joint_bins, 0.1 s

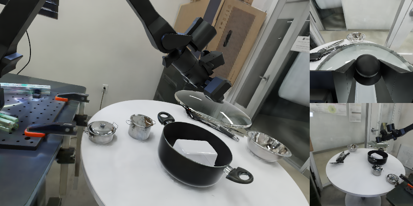R joints -7 117 81 9 1 0, 582 -77 278, 88 -13 -45, -14 -99 1, 40. Camera 172 -444 391, 46 81 -36, 88 -38 27

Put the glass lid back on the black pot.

128 128 128 128 128 128 0
